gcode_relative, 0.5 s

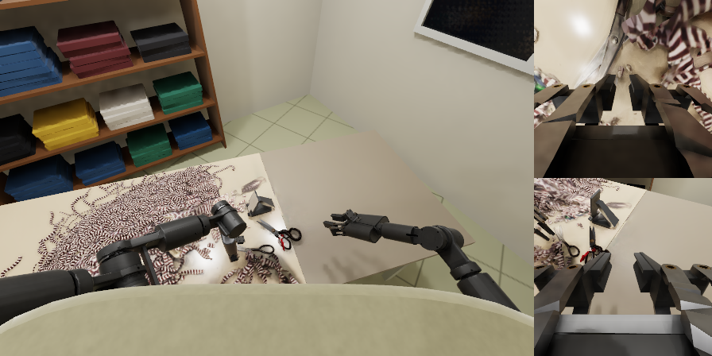R 544 -224 176, 53 49 -69, 67 -74 -1, 31. L 478 155 23, -1 2 -100, -95 -32 0, 19. Base. Camera 120 0 944, 64 2 -77, 0 -100 -2

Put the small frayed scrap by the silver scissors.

T1 G91 G1 X0.0 Y0.0 Z0.0 A0.0 B0.0 C0.0 S31.7
T2 G91 G1 X0.0 Y-0.4 Z-6.8 A0.0 B0.0 C0.0 S20.7
